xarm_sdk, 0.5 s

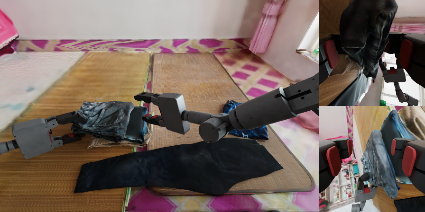R 773 96 179, 62 69 -37, -25 -28 -93, 106. L 725 406 107, 63 -76 -18, 11 -15 98, 12. Base. Head 0 39. Camera 133 0 706, 78 0 -63, 0 -100 0
right.set_servo_cartesian([773.1, 96.1, 179.0, -112.0, 0.1, -42.4])
right.set_gripper_position(850)
left.set_servo_cartesian([724.9, 406.2, 107.0, 100.3, -0.6, 39.7])
left.set_gripper_position(97)
base.move(0.0, 0.0, 0.0)
head.move(-0.1, 39.2)

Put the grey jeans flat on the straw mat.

right.set_servo_cartesian([773.4, 87.4, 182.6, -111.8, 0.1, -42.5])
left.set_servo_cartesian([725.1, 406.3, 106.8, 100.3, -0.6, 39.7])
left.set_gripper_position(29)
head.move(0.0, 39.2)
